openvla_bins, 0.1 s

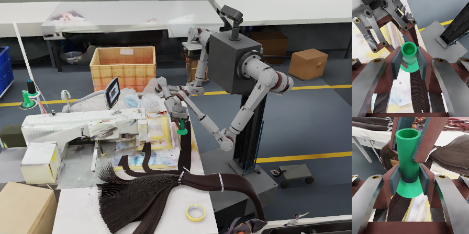R 38 59 1897, 39 86 -32, -89 26 -37, 30. L 37 25 1867, 10 35 93, 98 12 -15, 25. Base. Camera 1277, 0 -83 -56

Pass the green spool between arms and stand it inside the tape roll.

128 128 128 128 128 128 197 128 128 128 128 128 128 0 128 128 128
